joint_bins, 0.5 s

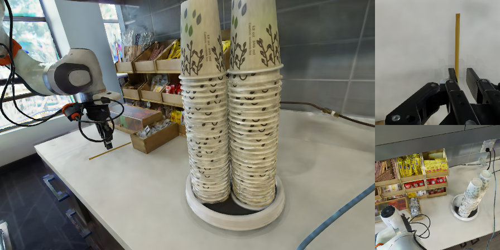R joints 3 3 17 -140 0 143 31, 447 174 30, -1 2 -100, 17 99 1, 21. Camera 201 -502 341, 67 64 -38, 65 -75 -11

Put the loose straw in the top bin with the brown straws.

128 133 128 127 125 133 130 59
